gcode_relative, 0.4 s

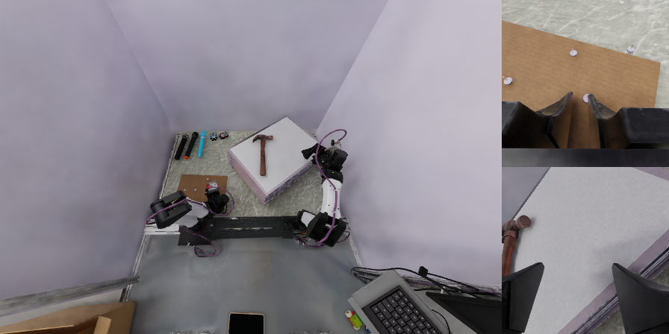R 341 -351 252, 93 15 -33, -4 -85 -52, 87. L 225 236 28, 92 32 -23, 31 -95 -5, 20. Camera -170 18 977, 51 -3 -86, -2 -100 3

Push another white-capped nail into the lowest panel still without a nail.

T2 G91 G1 X1.3 Y-0.4 Z-0.5 A-0.4 B-0.4 C-0.3 S18.9
